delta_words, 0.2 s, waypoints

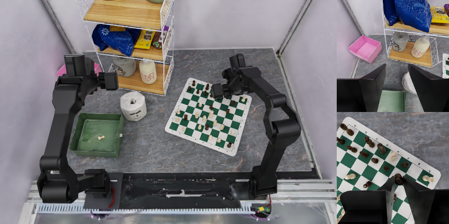R 254 867 590, -5 94 33, 99 0 16, 13. L -288 660 528, -1 65 76, 100 0 1, 39. Camera 946, -3 87 50, 100 3 0

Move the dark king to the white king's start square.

R up 16 away 1 tipaway 0 close 5 L right 0 tipaway 0 open 1
